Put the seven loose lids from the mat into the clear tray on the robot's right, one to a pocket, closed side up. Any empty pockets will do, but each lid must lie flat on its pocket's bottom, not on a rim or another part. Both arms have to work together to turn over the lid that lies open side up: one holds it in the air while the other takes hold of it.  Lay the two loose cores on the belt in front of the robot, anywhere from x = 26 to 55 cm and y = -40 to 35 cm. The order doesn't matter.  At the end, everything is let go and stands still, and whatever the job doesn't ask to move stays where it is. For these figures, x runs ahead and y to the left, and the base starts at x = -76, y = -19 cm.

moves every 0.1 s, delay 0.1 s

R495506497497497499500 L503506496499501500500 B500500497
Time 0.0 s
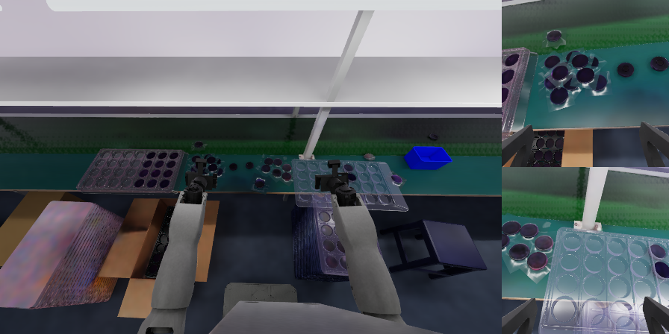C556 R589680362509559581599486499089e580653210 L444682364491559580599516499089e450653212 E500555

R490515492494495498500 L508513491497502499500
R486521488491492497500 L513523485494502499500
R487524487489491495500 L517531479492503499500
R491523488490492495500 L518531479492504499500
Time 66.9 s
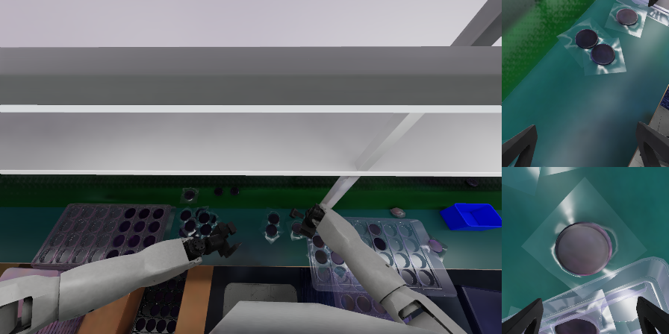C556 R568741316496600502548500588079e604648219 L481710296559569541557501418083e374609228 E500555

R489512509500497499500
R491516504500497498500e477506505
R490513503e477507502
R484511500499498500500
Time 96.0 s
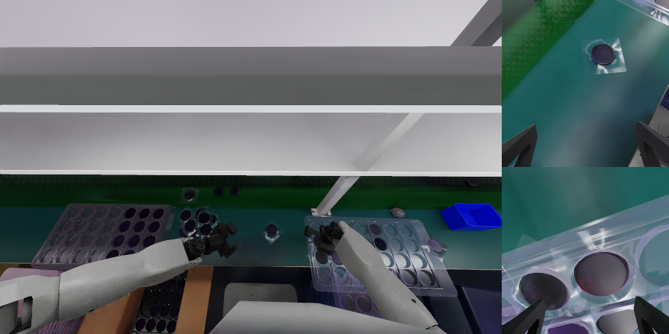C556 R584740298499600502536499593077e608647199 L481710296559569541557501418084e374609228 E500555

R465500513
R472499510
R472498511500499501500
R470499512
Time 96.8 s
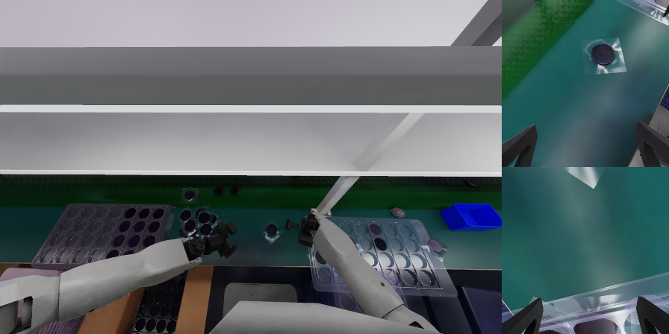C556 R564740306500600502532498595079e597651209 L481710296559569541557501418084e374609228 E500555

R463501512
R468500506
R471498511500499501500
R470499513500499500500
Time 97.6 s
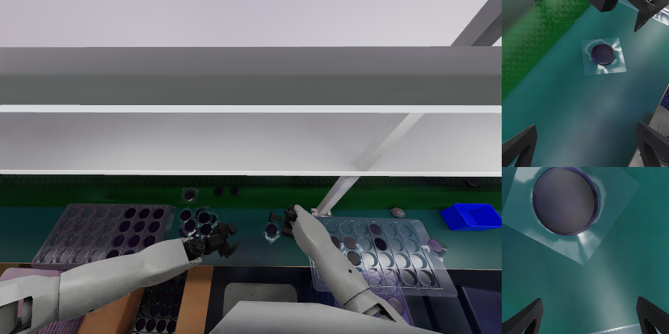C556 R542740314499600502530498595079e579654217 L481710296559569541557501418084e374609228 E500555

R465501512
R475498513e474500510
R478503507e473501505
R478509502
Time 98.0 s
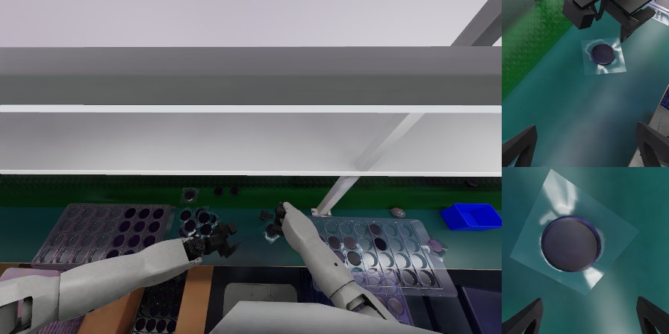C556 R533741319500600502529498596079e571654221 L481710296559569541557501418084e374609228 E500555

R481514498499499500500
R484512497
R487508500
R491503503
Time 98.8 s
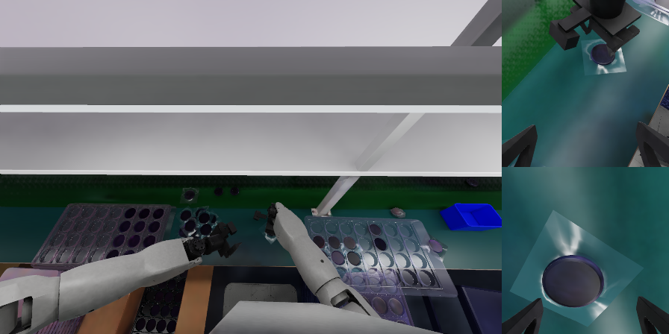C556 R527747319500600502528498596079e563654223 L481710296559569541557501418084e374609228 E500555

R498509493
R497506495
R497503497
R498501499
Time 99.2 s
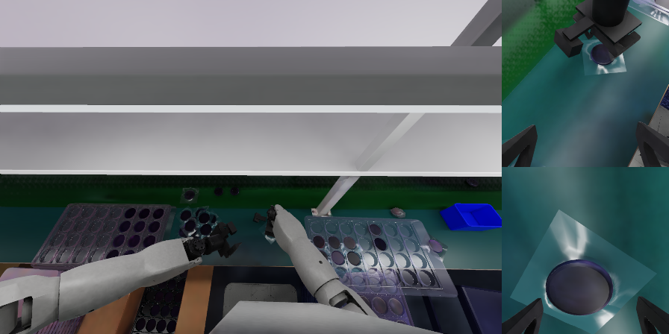C556 R527750317501600501528499596079e562654223 L481710296559569541557501418084e374609228 E500555

R498500500
R498500499
R498500499
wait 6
R499503497
R498506494
R498509494
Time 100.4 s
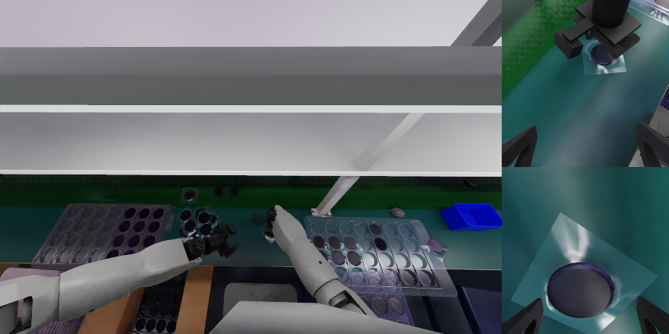C556 R526750317500600502528498596079e561654222 L481710296559569541557501418084e374609228 E500555

R498512494
R499507498500500500471
R500502500500500500471
R500499501500500500484
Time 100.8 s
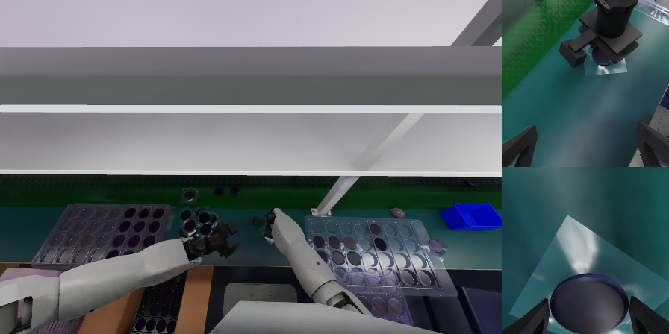C556 R526754314500600501528499596063e560654222 L481710296559569541557501418084e374609228 E500555

R500499501500500500489
R500499501500500500489
R501500501500500500489
R501491501
R500483500
R508467501
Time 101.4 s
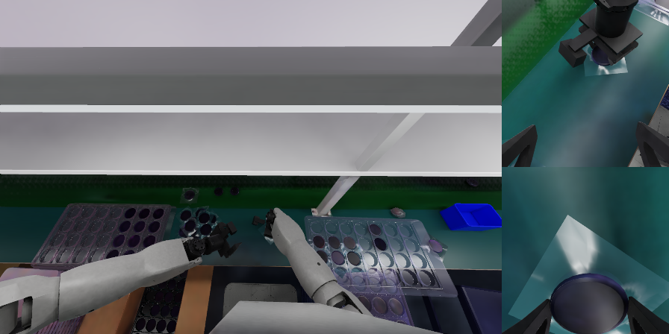C556 R524751315498600500528500596063e562654221 L481710296559569541557501418084e374609228 E500555

R520458499
R535472498501501499490
R544490497502502499490
R545500494501503500490e517501482
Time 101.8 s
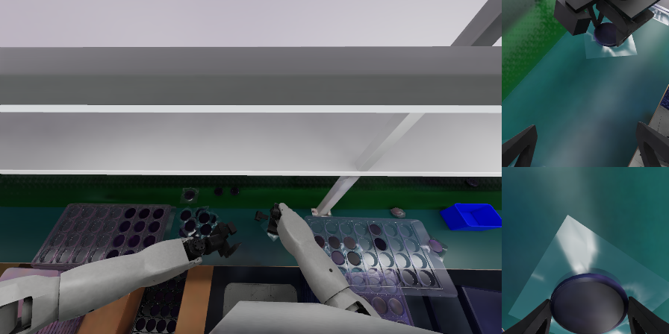C556 R532737316498600503530498596063e569655216 L481710296559569541557501418084e374609228 E500555

R530502492e507501485
R526503492500503501490
R527501493500504502490
R535499495501505502490
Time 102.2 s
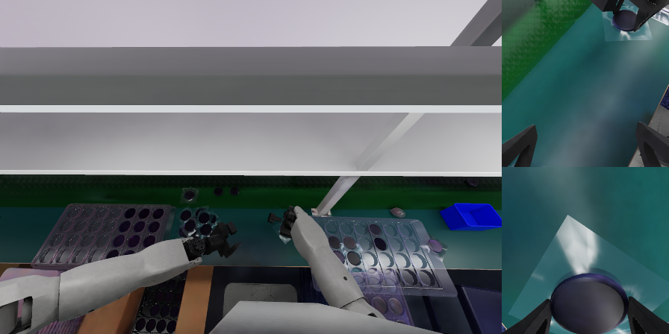C556 R544739312495600502534500594063e574655210 L481710296559569541557501418084e374609228 E500555

R531500497501503500490
R531502495501503500490
R532501495501504502490
R536500494502505502490
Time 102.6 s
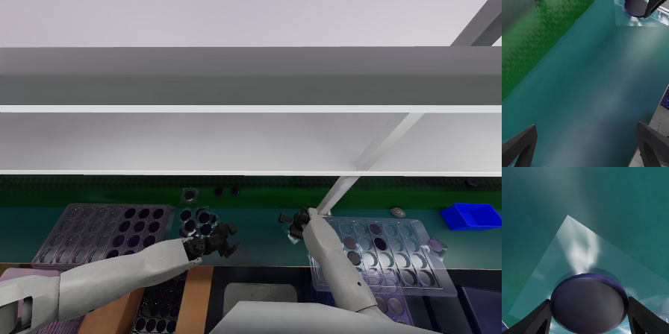C556 R556739311494600504539499592063e578655207 L481710296559569541557501418084e374609228 E500555

R528501495501503501490
R530501495501503501490
R531501496501504502490
R538500496501505501490
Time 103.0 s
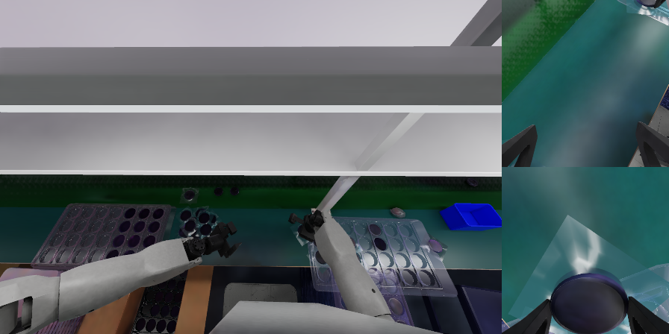C556 R567739310491599506544498590063e582654203 L481710296559569541557501418084e374609228 E500555

R529501495501503500490
R529501495501503501490
R531500496501504502490
R537500495501505502490
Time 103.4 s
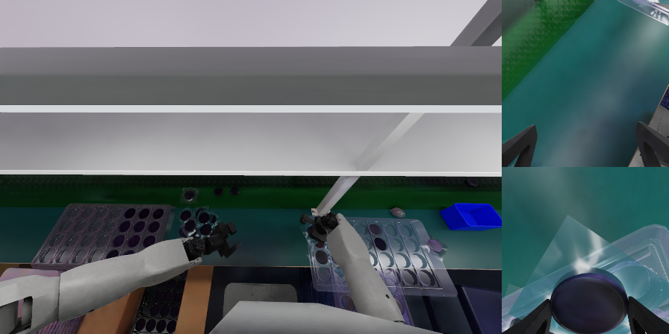C556 R579739309489599509550498587063e586653200 L481710296559569541557501418084e374609228 E500555

R529500496501504500490
R529501496501503500490
R531501495501504502490
R537501495501505502490
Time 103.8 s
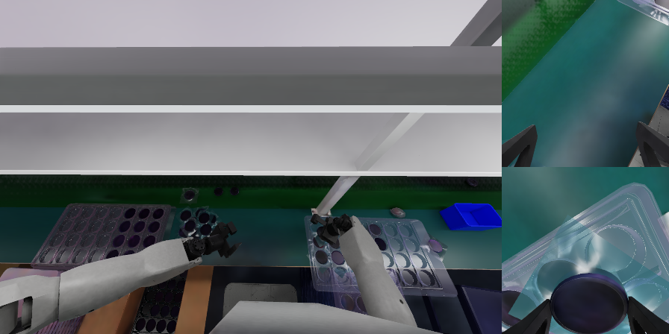C556 R592738308486598512556498583063e590652198 L481710296559569541557501418084e374609228 E500555

R529501496500503500490
R529501495500503501490e516496497
R531500496501504502490
R539501495501505501490
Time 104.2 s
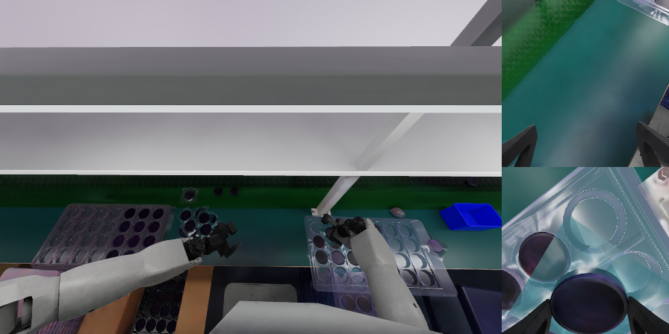C556 R601738307484598514560498580063e594652198 L481710296559569541557501418084e374609228 E500555

R533501495501504500490
R528501495501503501490
R530501495501504502490
R536501496501505502490
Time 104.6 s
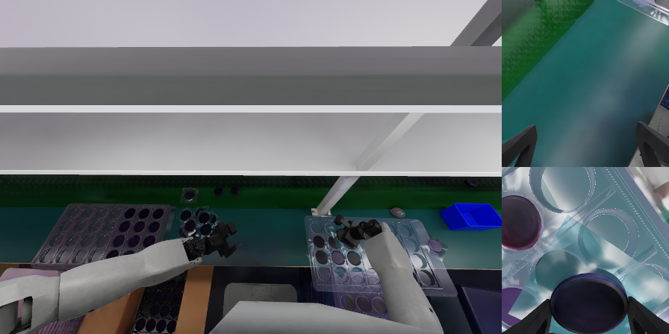C556 R615738305482597517565498576063e598650197 L481710296559569541557501418084e374609228 E500555

R528501496500504501490
R529500497501503501490
R532500497501504502490
R537500497501505502490
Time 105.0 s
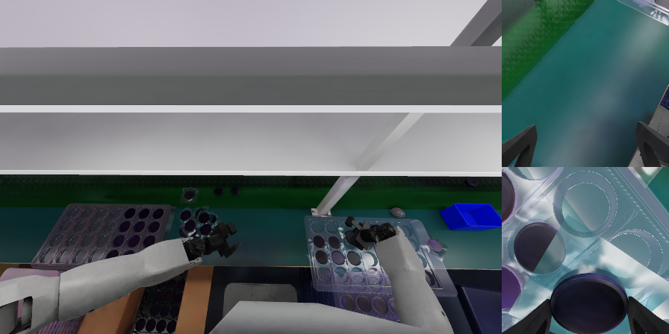C556 R626739303480596520569500572063e602649197 L481710296559569541557501418084e374609228 E500555

R531499497500504500490e515495502
R526500499e516494503
R524503498
R524503499
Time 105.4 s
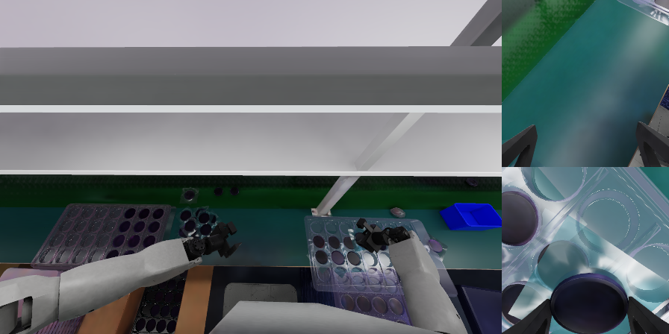C556 R637739301480596520572500569063e606648198 L481710296559569541557501418084e374609228 E500555

R522504497
R518502499501501500490
R514500501
R509503501
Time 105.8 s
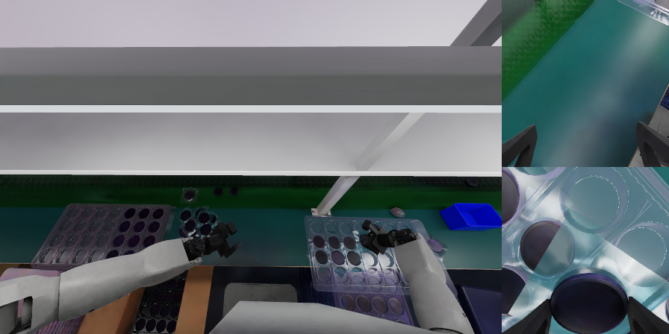C556 R644742300480596521572500569063e608647200 L481710296559569541557501418084e374609228 E500555

R505505500
R504505500
R504505499
R504506499
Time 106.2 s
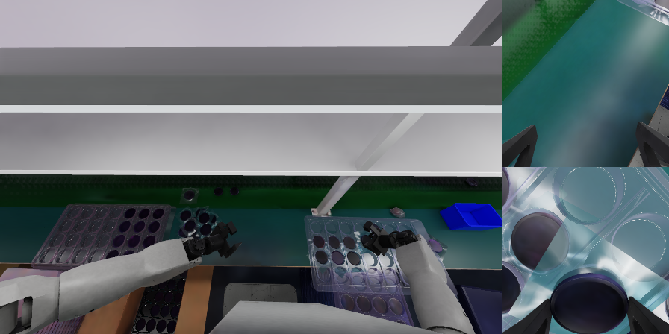C556 R646744299480596521573500569063e609647201 L481710296559569541557501418084e374609228 E500555

R503505500
R503502501
R502499502
R501499502
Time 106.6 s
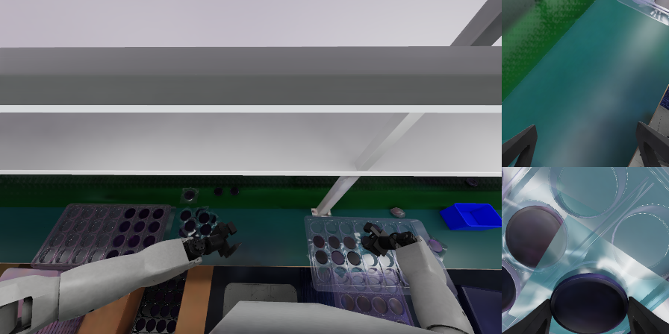C556 R646745298480596521573500569063e609647202 L481710296559569541557501418084e374609228 E500555

R501499502
R501499502
R501499502
R501499501
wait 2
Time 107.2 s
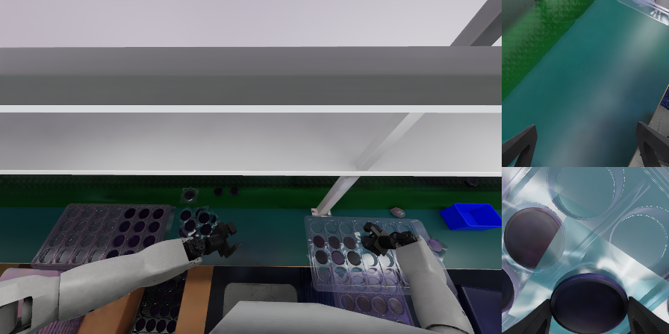C556 R647745299480596521573500569063e609647202 L481710296559569541557501418084e374609228 E500555

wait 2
R501503500
R501506501
R501508501
R500507501
R502504500
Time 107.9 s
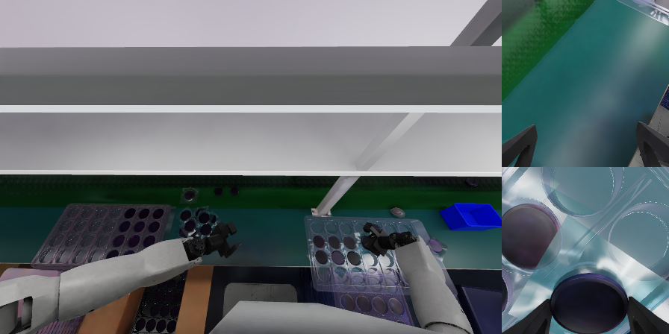C556 R647747299480596521573500569063e609647203 L481710296559569541557501418084e374609228 E500555

R504502499
R506501497500498499490
R507500497500496499490
R507500497501492498490
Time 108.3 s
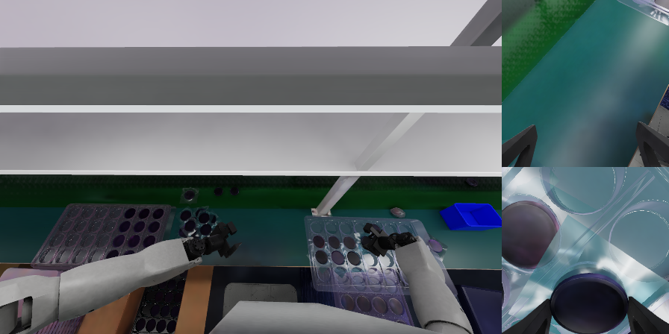C556 R647748299479596521571500571063e610647204 L481710296559569541557501418084e374609228 E500555

R506501497501489498490
R505501497500488496490
R506500498499489494490
R506501498496490492490
